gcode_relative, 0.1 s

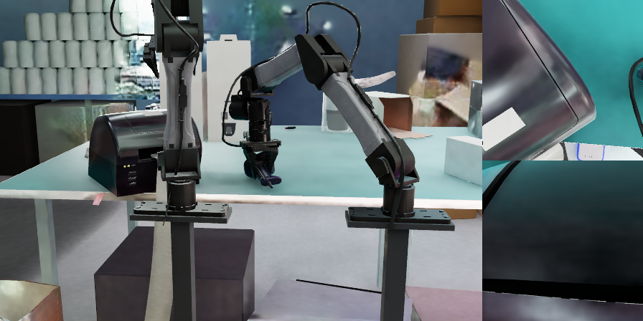R 306 80 27, -8 -5 -100, 29 -96 2, 37. L 270 299 299, 44 -2 -90, 10 -99 7, 94. Camera -1106 -31 369, 97 11 -21, 12 -99 -1

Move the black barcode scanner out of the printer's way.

T1 G91 G1 X0.3 Y-13.7 Z2.4 A0.2 B0.0 C-0.3 S26.4
T2 G91 G1 X-1.4 Y6.2 Z-2.1 A-1.1 B0.2 C1.7 S94.0
